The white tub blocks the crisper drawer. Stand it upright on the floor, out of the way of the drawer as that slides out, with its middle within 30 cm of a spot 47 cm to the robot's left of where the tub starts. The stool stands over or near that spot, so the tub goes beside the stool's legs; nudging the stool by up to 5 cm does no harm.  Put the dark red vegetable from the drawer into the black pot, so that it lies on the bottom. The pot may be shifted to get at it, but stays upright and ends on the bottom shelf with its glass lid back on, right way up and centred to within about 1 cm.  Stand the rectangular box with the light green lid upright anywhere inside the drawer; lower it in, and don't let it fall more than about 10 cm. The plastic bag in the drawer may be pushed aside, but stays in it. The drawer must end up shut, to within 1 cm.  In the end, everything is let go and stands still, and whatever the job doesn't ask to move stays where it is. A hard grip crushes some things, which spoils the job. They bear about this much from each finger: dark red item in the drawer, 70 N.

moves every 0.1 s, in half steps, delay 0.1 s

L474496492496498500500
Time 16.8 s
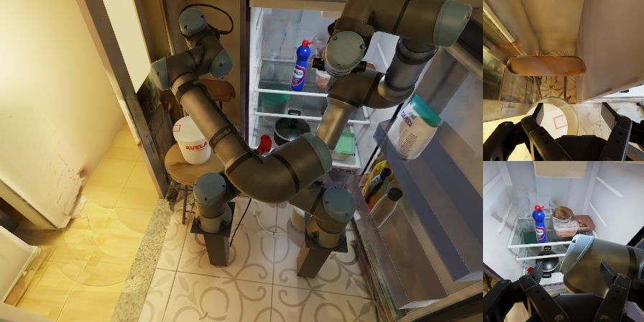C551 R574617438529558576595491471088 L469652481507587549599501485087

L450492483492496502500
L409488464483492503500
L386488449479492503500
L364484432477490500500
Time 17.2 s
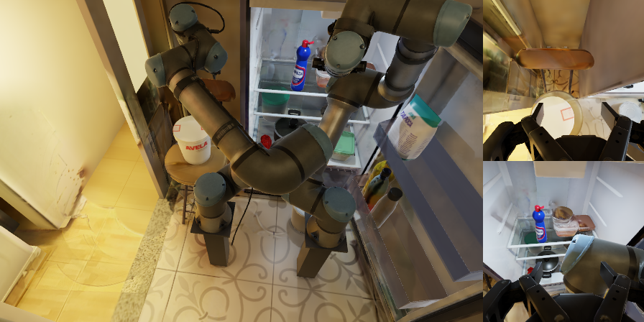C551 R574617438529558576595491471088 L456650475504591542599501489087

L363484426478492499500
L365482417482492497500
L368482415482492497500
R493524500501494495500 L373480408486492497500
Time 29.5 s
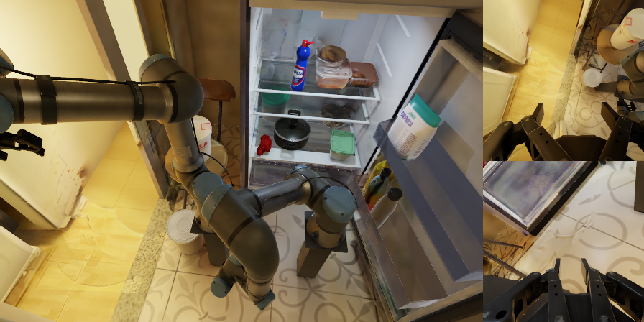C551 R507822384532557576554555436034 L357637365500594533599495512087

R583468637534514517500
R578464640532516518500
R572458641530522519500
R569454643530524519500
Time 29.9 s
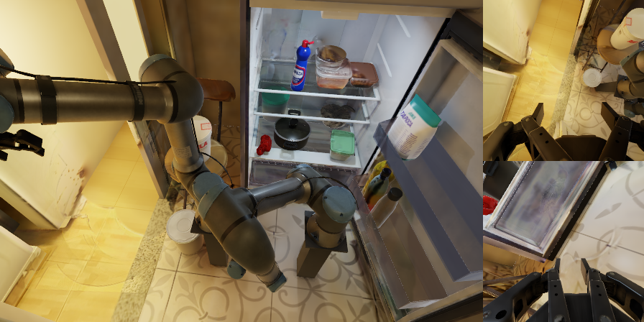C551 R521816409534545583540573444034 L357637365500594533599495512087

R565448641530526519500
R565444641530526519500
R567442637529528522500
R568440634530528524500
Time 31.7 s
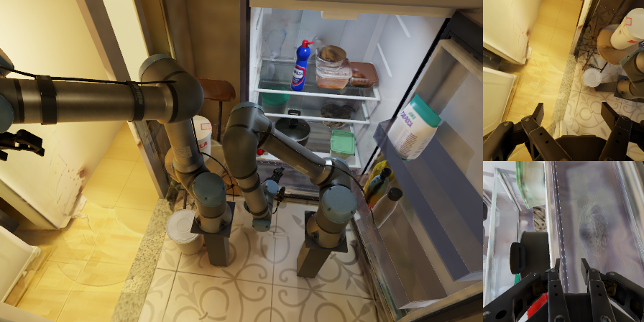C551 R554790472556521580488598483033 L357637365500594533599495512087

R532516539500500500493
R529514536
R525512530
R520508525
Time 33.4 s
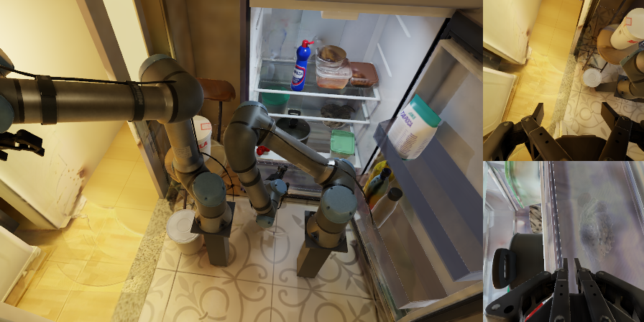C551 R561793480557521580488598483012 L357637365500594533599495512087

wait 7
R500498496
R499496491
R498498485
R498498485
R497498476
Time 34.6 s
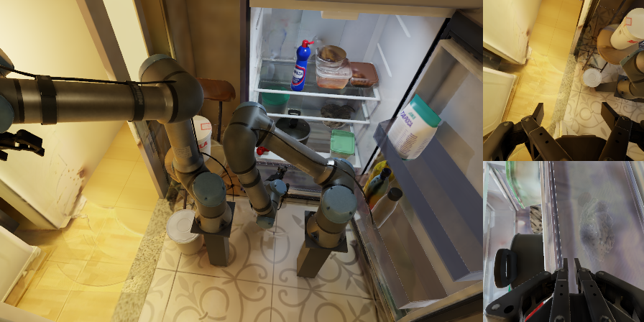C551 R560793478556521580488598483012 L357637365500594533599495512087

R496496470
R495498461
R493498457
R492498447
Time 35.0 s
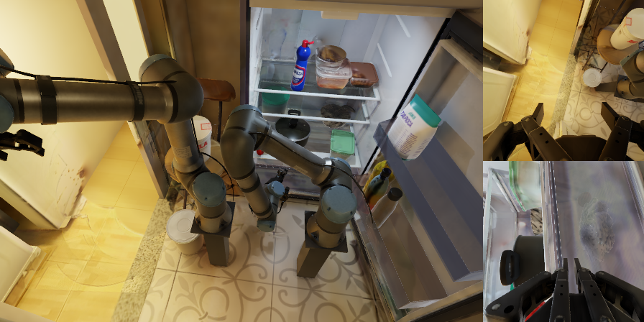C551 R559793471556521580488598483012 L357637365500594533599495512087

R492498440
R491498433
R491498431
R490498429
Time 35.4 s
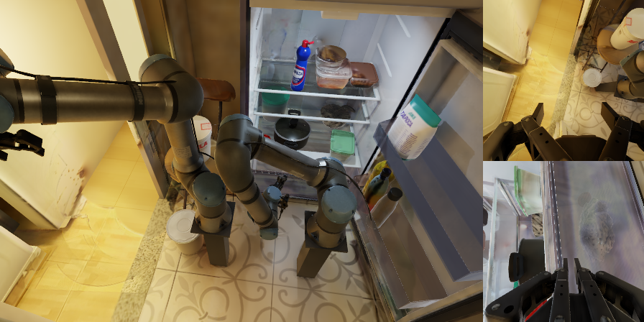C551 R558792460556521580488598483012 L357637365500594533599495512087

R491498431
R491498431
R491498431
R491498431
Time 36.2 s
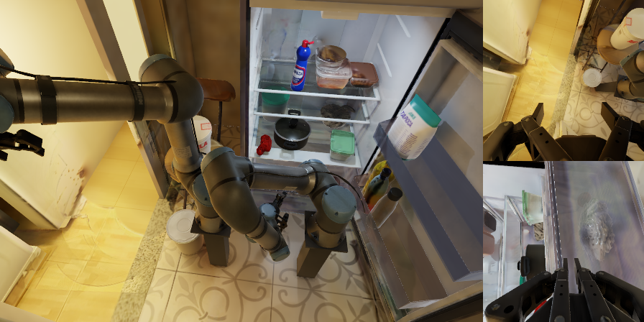C551 R554793434556521580488598483012 L357637365500594533599495512087

R492498440
R494498447
R496498454
R496498465
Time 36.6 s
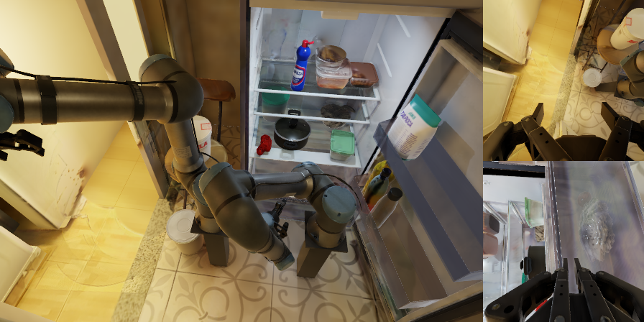C551 R552793424556521580488598483012 L357637365500594533599495512087

R497498472
R500498484500500500525
R500498493500500500525
R502498499500500500525
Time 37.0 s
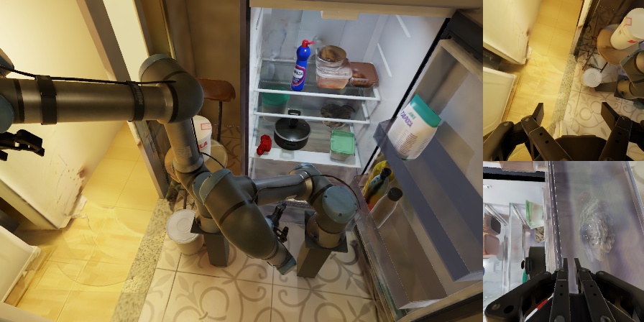C551 R552792421556521580488598483022 L357637365500594533599495512087

R499500498500500500514
hold
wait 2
R488494484
R477490469
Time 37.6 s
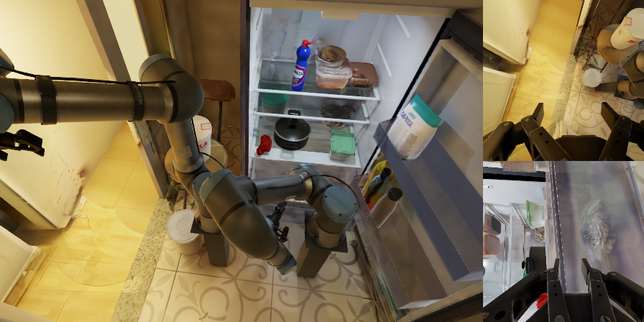C551 R552792420556521580488598483036 L357637365500594533599495512087

R479480468497502499500
R490476480493504500500
R508458502479506496500
R522446517467508496500
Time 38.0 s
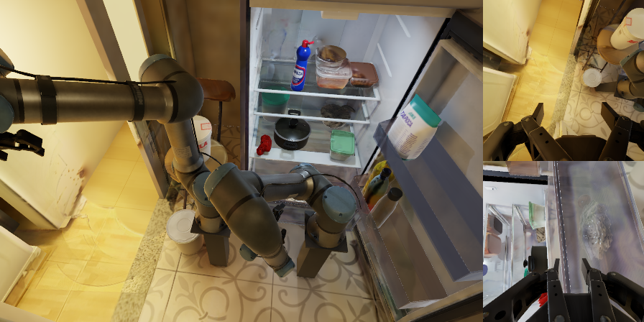C551 R549788416557524578488597479036 L357637365500594533599495512087

R528444532460508496500
R526450536459508497500
R515460545452510498500
R505464548449512500500
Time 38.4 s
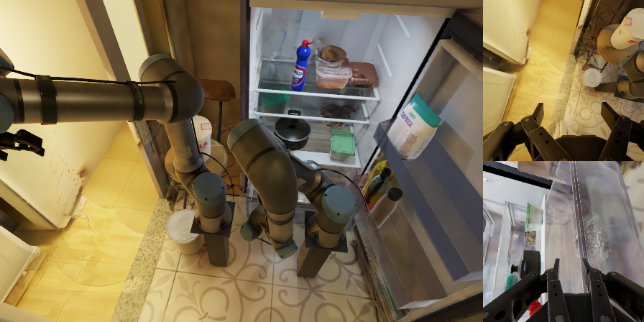C551 R554778422562542566489588454036 L357637365500594533599495512087

R493470551448512503500
R486470548451510504500
R485476537464508505500
R489480528474506504500
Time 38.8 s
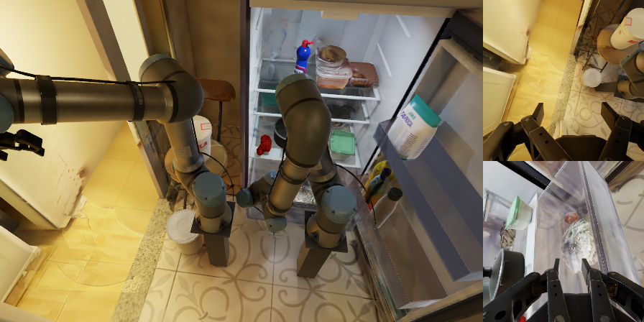C551 R552773431565561545483569430036 L357637365500594533599495512087

R495490512488502503500
R496496505
hold
hold
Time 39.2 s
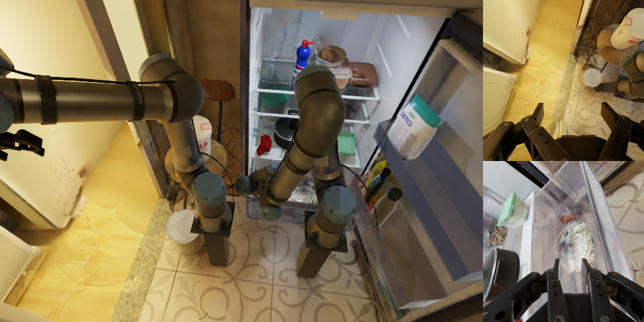C551 R551771432565564541481565427036 L357637365500594533599495512087

hold
R492484507487502501500
R485466514474504504500
R475440524455506510500 L511504526496506498460
R471426529444506515500 L523508551493510497460
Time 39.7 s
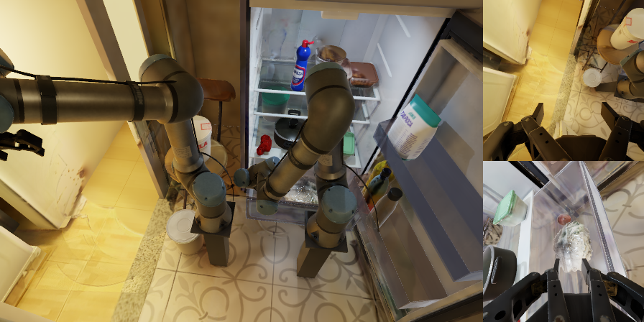C551 R549766434564571530479554418036 L357637365501595533599495512086

R474408534434504523500 L550518589489520497460
R479402536435502527500 L565526606485524498467
R490390534437500535500 L580536620482528497482
R495384531439500539500 L584538622483528499492
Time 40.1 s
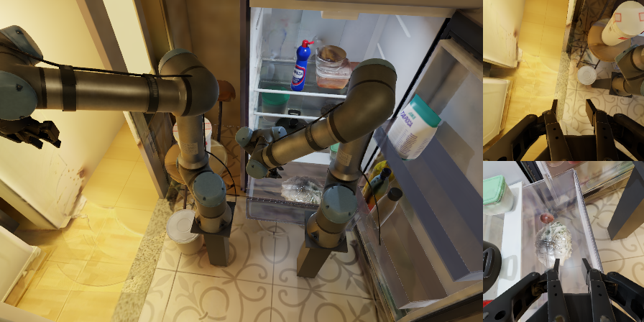C551 R544749440551586496472512405036 L367642383507597523600493498038

R502376527442498544500 L592542620486530499500
R505374525446498546500 L594544619487530501500
R509372527451498547500 L597548612488530503500
R512374528452498549500 L598550609489528504500
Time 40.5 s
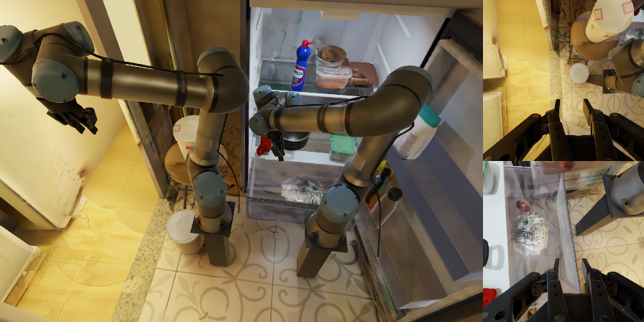C551 R545725445526590464476470408036 L384650405510599513598492480038

R529380529461504551500 L604552604490530506500
R547388528469510553500 L604554601491530505500
R573400522482518552500 L610558595494532506500
R585408514491522552500 L611560592497530507500
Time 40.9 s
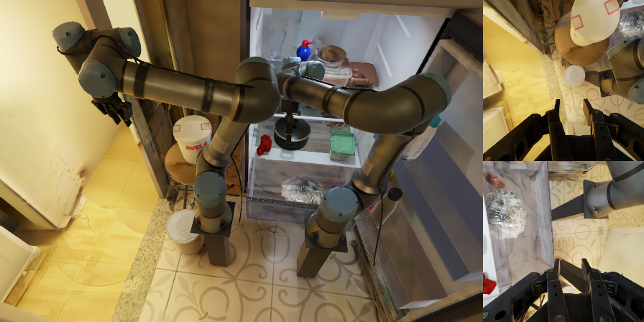C551 R552704450494583445486445418036 L403660424509599506592494462038

R597416503501526548500 L615564588500532507500
R597420496508528544500 L615564583500532507500
R597420484516530542500 L616568578502532508500
R594418479522534541500 L618568574504532507500
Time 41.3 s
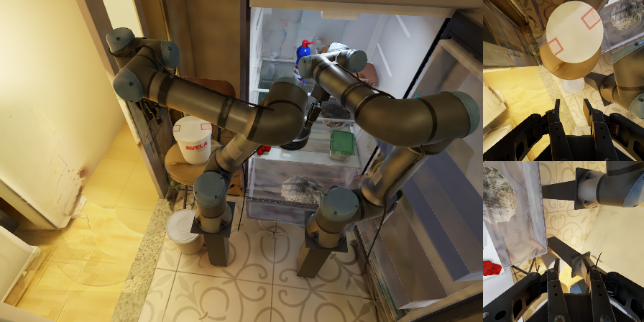C551 R570689449461578452489444418036 L424672440505600504583498444038

R584410469530534538500 L623570569507534508500
R575404465534534533500 L625570565508536505500
R546394468539530526500 L626572560510536506500
R527388475542528519500 L628572554512536505500
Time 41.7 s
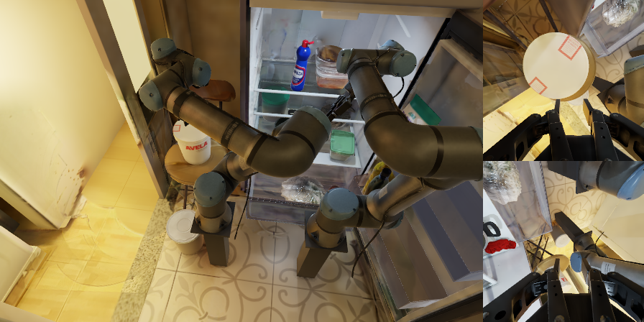C551 R584672444436574479481458411036 L447685452503600508568504427038

R505380492547522509500 L629574549512536505500
R499376505548520502500 L631576543514536503500
R512388512539516488500 L632580538513536502500
R534400506530516480500 L633580532515536502500
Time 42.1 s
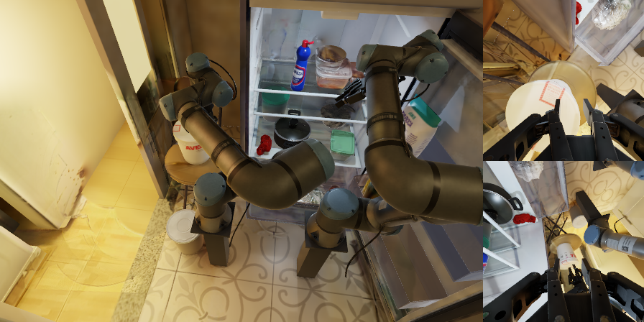C551 R584650443433574509470485406036 L471699460503599516549512414038

R569416499524516470500 L632582526514536501500
R589422493519518465500 L631584525516534500500
R585446491514516468500 L631586525516534500500
R567464491507512477500 L633584524518532499500
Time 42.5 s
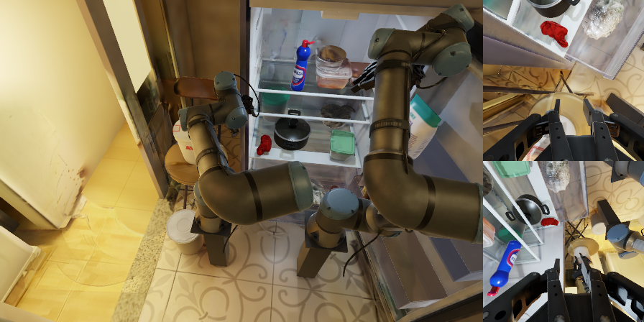C551 R598636443451584525459504409036 L495715466507597525529522407038

R534486494503506489500 L629584526519530500500
R515492498 L627584529521528499500
L616584538523524503500
L605582544524522502500
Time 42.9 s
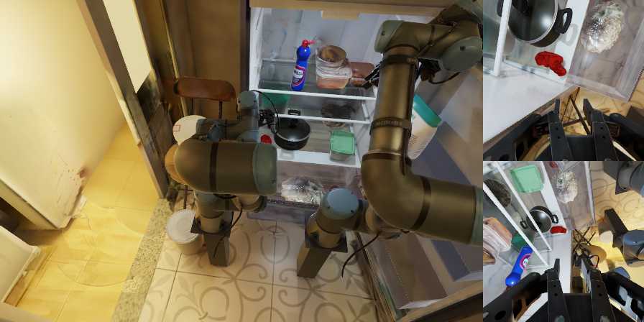C551 R603634442456585528457507410036 L518730471513593536512534407038

L590580554526518505500
L583580558526514505500
L578574553530510508500
L581568550535508507500
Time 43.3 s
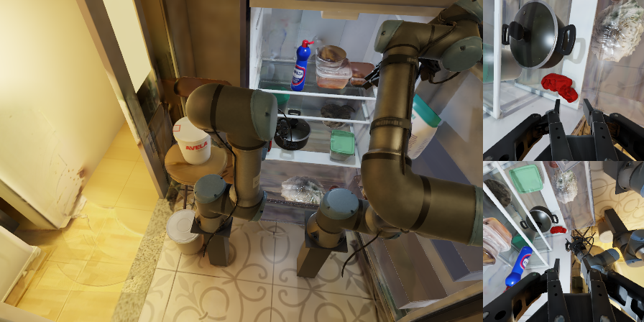C551 R603634442456585528457507410036 L534744482514585550502550414038

L583558534542508508500
L586550523548506506500
L583538502555504507500
L582532489559502505500
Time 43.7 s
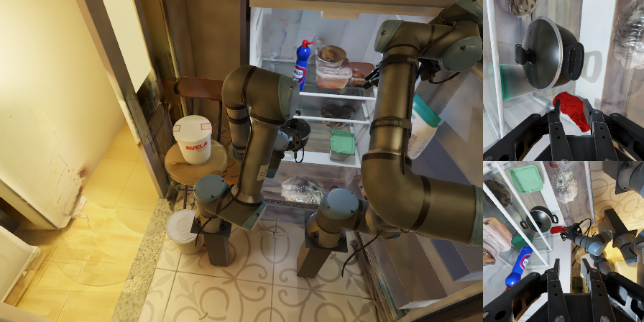C551 R603634442456585528457507410036 L549753487513567573495574433038

L570524470558502503500
L562520459557502501500
L540514458544502499500
L528512465534502498500
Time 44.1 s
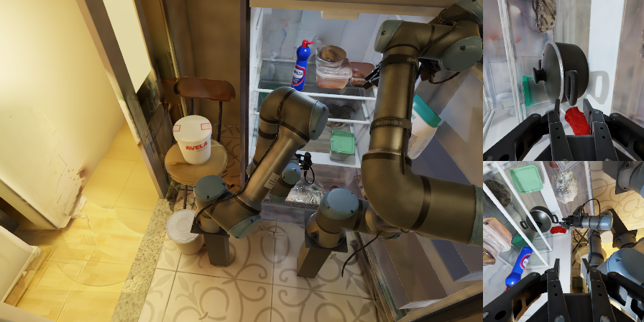C551 R603634442456585528457507410036 L561757481513537592494593463038

L510504482515502498500
L505502492506500499500
hold
hold
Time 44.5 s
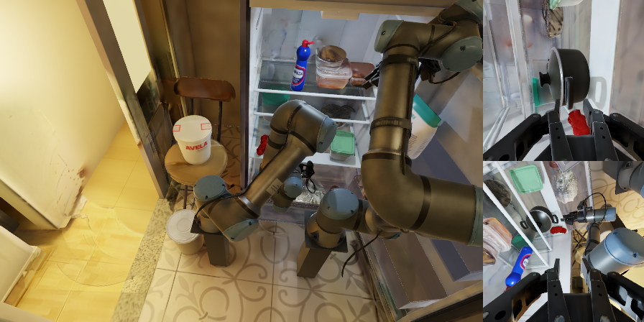C551 R603634442456585528457507410036 L562758478513531594495595469038

hold
hold
L506504522
L508512544
L509518562499500503500
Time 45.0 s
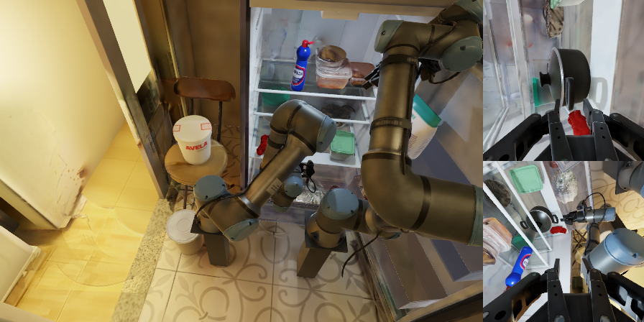C551 R603634442456585528457507410036 L563758482514531594495595470038

L506522561
L505518551
L502516538
L502510520500500500462
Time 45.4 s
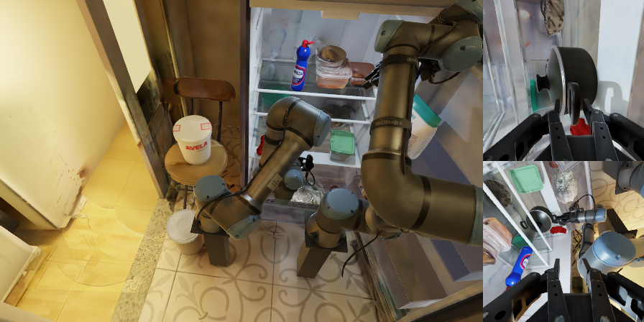C551 R603634442456585528457507410036 L564761491513531594494595469038

L501508509500500500462
L500504500500500500463
L498502501500500500478
L499502503500500500485
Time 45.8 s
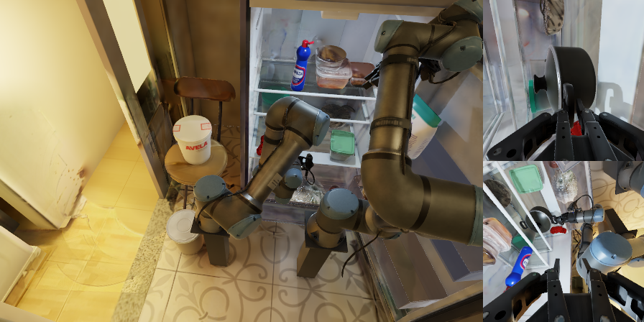C551 R603634442456585528457507410036 L564762493513531594494595469016

L499502503501500502485
L511502487501502502485
L520502472
L533500457
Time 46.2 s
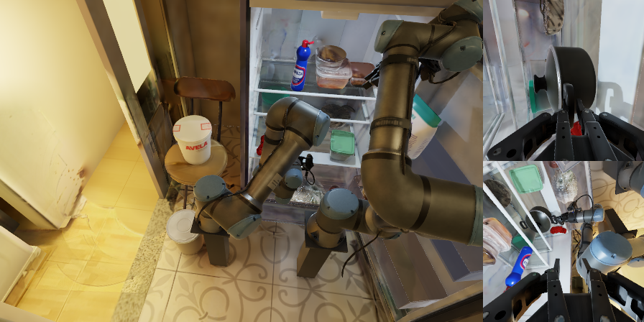C551 R603634442456585528457507410036 L566762491514531594494595470016

L533500455500502500490
L530498461
L522498471
L512498486499502498522
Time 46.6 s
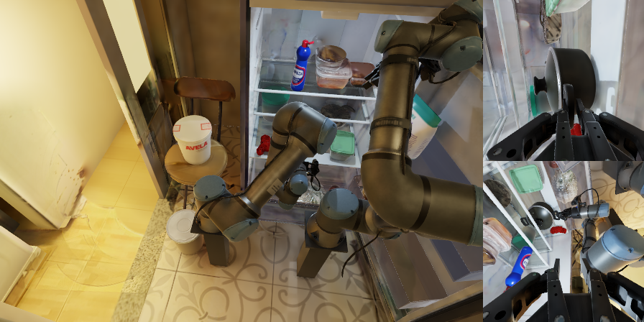C551 R603634442456585528457507410036 L571762484515531594493595470016

L505498492499502498522
L502498499500500500522
L500496500500498500514
hold
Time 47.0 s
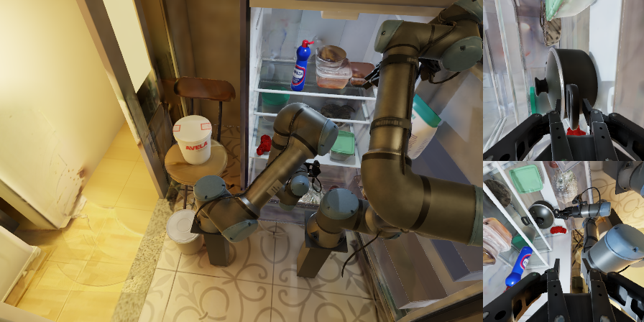C551 R603634442456585528457507410036 L572762483515531594493595470038

hold
hold
hold
L496494481
L492488463
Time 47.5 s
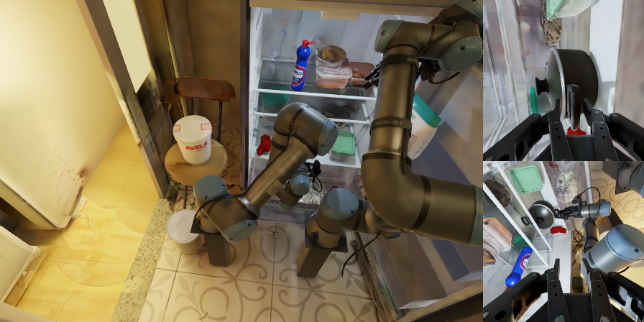C551 R603634442456585528457507410036 L572761482515531594493595469038

L498488462499500494528
L506490478497500488528
L521492492492500467527
L532490495488498452515
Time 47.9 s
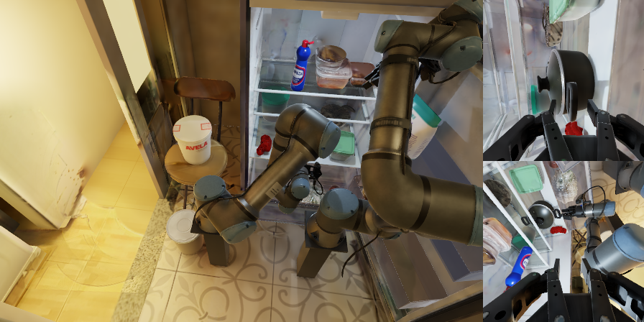C551 R603634442456585528457507410036 L573759477517532593501595468063

L541486503483496436500
L543484509480494431500
L534480526479492426500
L526476540479488426500
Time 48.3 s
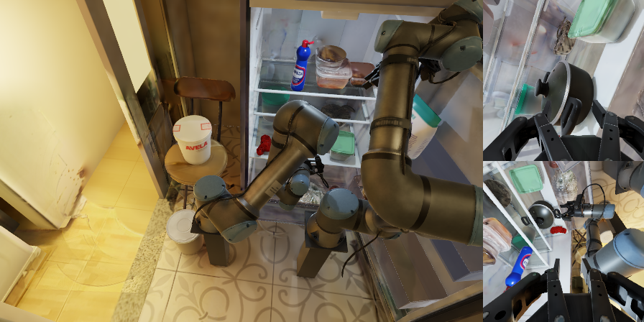C551 R603634442456585528457507410036 L580757479528533590541581458066

L509472558480484428500
L498472567479480429500
L483476573479478429500
L478474576479478429500
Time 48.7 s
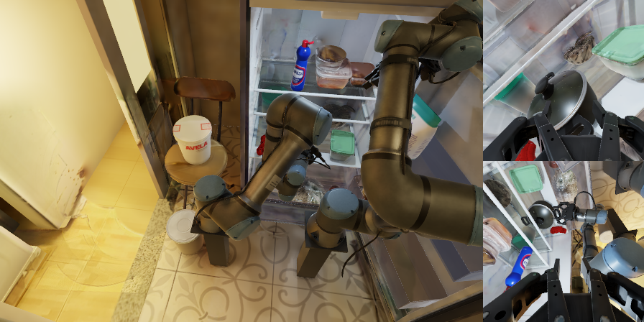C551 R603634442456585528457507410036 L580752490532531590576547456066

L474476574481480432500
L475476571480480435500
L481482553485484451500
L486486539490490464500
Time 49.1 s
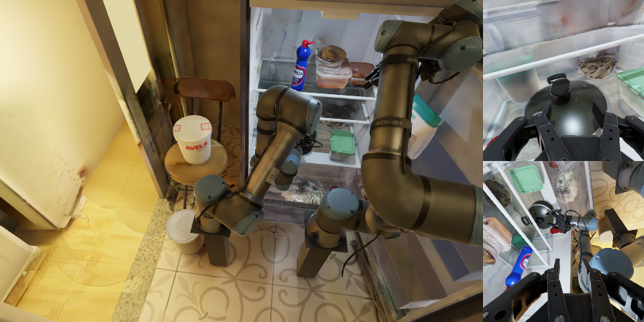C551 R603634442456585528457507410036 L575748503533528590593507464066

L494494517497496483500
L498496508498498492500
hold
hold
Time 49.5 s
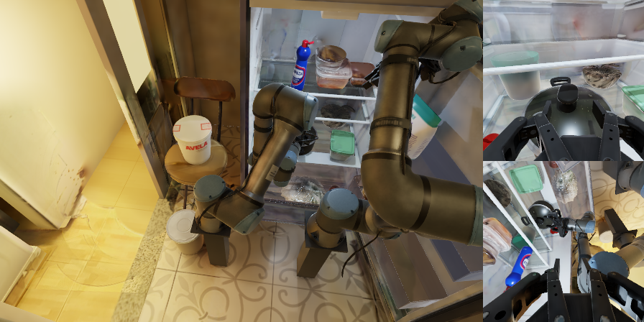C551 R603634442456585528457507410036 L574747505533528590594500466066

hold
hold
L505506520
L510512541
L514518559
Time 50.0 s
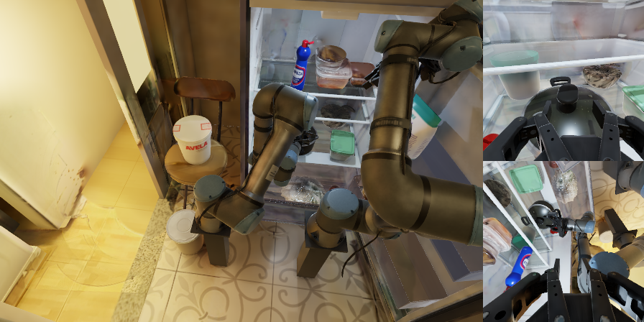C551 R603634442456585528457507410036 L575748508533528590594499466066

L514520559
L512518548
L512514535
L506510518501500502460
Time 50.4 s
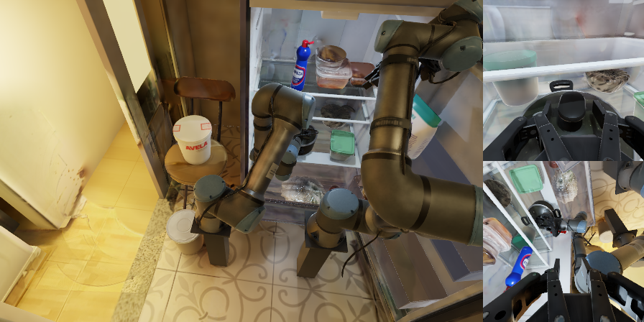C551 R603634442456585528457507410036 L578751517533528590594500466066

L503506510501500502460
L499504503500500500460
L499504503500500500460
L499504503500500500465
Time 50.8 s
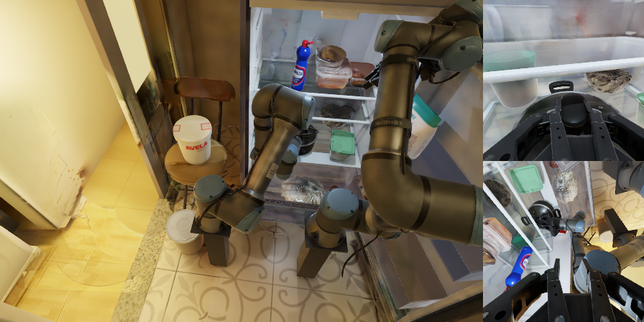C551 R603634442456585528457507410036 L578751518533527590594500466029

L500504500498500501471
L500504500498500501471
L500504500498500501471
hold
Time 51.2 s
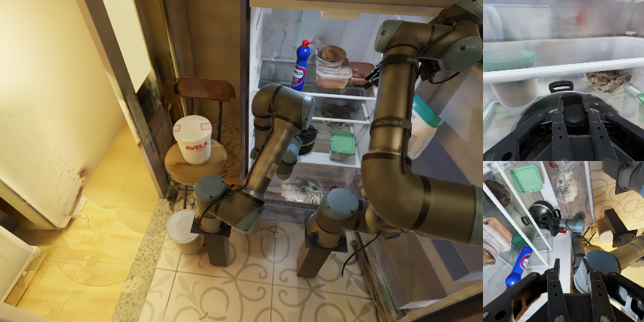C551 R603634442456585528457507410036 L578751518533527590594500466029

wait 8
L499488494
L498474489
L500468465
L504472444
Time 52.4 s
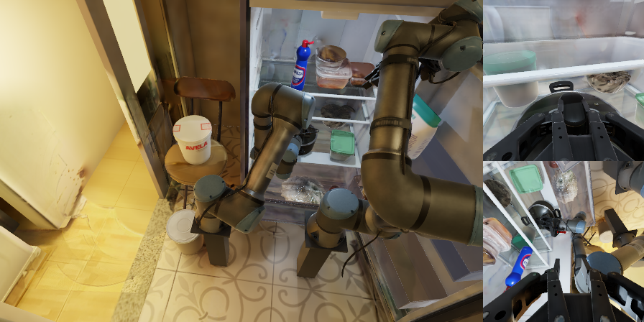C551 R603634442456585528457507410036 L578748516533528590594501466029

L508474407
L508470388
L511464377
L513462381
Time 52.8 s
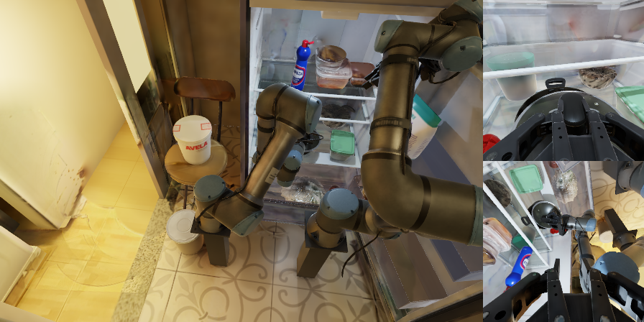C551 R603634442456585528457507410036 L579744497533528590594501466029

L521446402
L529434420
L541412452
L551402468
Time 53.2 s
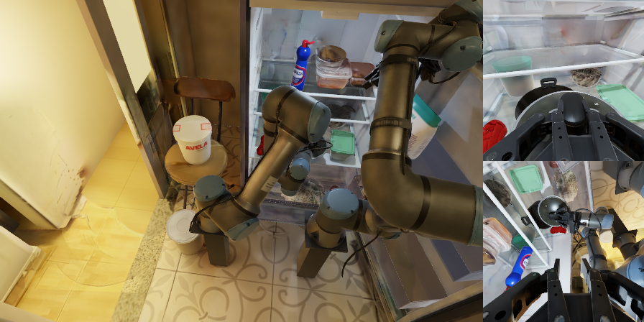C551 R603634442456585528457507410036 L584734481533528590594501466029

L556404500
L557420517
L557446552
L556462571
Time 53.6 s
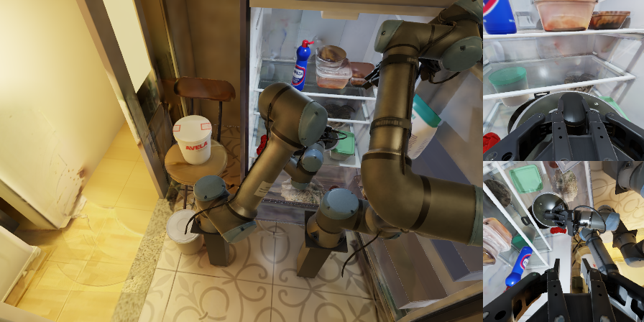C551 R603634442456585528457507410036 L594719484533528590594501466029

L558484598
L558498610
L562504619
L560504620
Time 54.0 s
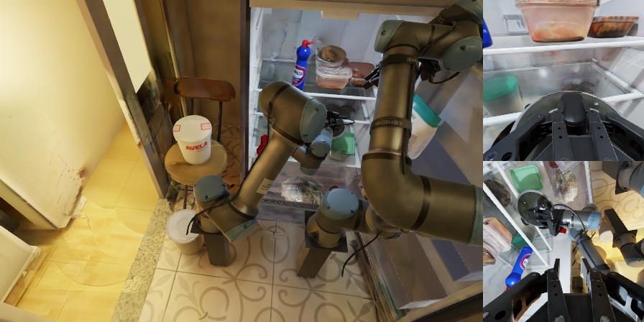C551 R603634442456585528457507410036 L605718503533528590594500466029

L556504611
L550504600
L536508572
L523512551
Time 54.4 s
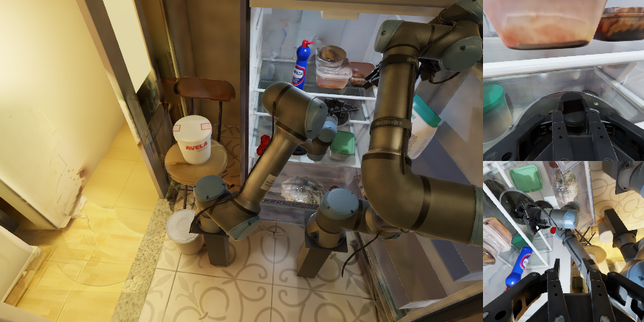C551 R603634442456585528457507410036 L614718522533528590594500466029

L509520527
L505522520
L501516509500500500537
L503506505502500499537
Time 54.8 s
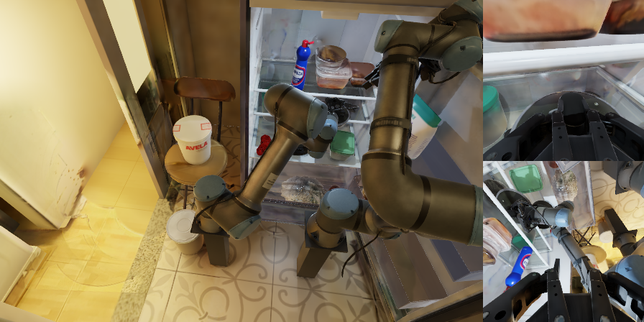C551 R603634442456585528457507410036 L616722526533528590594500466029

L503498501502500499537
L501498502500500500528
L500500500500500500516
hold
